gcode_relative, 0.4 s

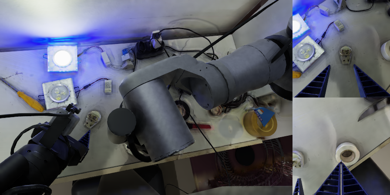R 145 -56 58, -4 -2 -100, -68 -73 4, 5. L 203 78 54, 49 -44 -75, -67 -75 0, 55. Camera 135 6 623, 20 -20 -96, -17 -97 17

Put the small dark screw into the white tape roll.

T1 G91 G1 X-6.0 Y-8.2 Z-3.9 A0.5 B0.3 C-0.1 S0.8
T2 G91 G1 X3.2 Y-9.2 Z-8.0 A-0.2 B-0.5 C0.0 S54.3
